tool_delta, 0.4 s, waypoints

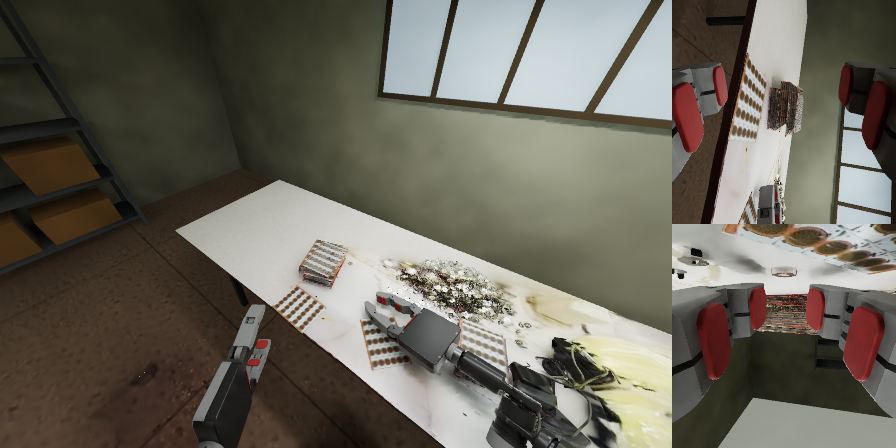R 126 686 460, -64 25 73, -75 -3 -66, 42. L -210 618 333, 3 25 97, 3 -97 25, 106. Base. Camera 713, 0 61 79, 100 0 0

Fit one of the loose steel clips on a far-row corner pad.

R508500501500500500500 B500500500
